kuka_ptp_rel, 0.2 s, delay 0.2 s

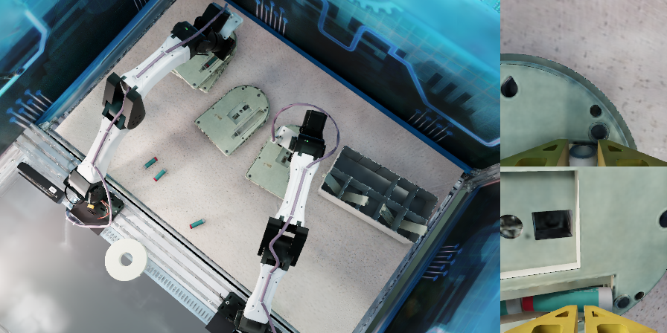R joints 21 137 122 -61 4 -77, 493 -131 57, 24 3 -97, 96 13 24, 0. L joints -3 145 136 -48 1 0, 615 270 85, 53 -3 -85, -6 -100 0, 13. Camera 138 -195 1281, 17 13 -98, 62 -79 0

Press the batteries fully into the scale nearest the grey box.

R: PTP_REL {A1 0.00, A2 0.68, A3 -0.21, A4 -0.81, A5 -0.09, A6 0.03}
L: PTP_REL {A1 0.13, A2 0.21, A3 0.29, A4 -0.82, A5 0.72, A6 0.08}
L: GRIP(28.3)
